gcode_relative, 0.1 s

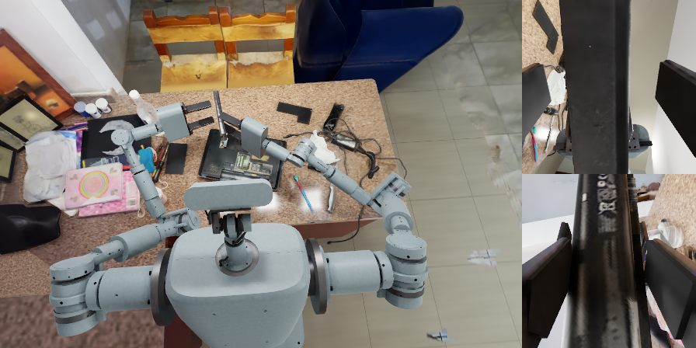R 546 53 230, 60 80 -7, -19 6 -98, 51. L 588 110 231, 33 -94 -10, 18 -4 98, 77. Camera 5 -46 1157, 33 -2 -94, -7 -100 0

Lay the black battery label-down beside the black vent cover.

T1 G91 G1 X0.0 Y0.0 Z0.0 A0.0 B0.0 C0.0 S10.2
T2 G91 G1 X3.9 Y-7.3 Z-2.8 A0.0 B0.2 C-0.3 S74.0
